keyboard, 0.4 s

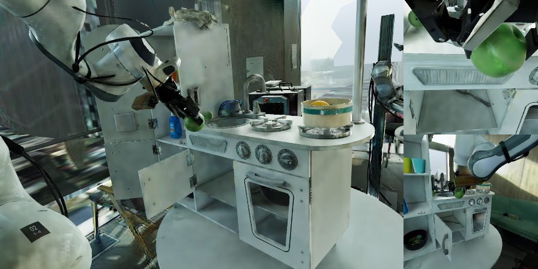R -40 161 813, 52 81 26, 55 -9 -83, 63. Camera 204, -3 24 97, 99 10 0

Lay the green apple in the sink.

> d68 r5 w68 k5 q4 j9 x40
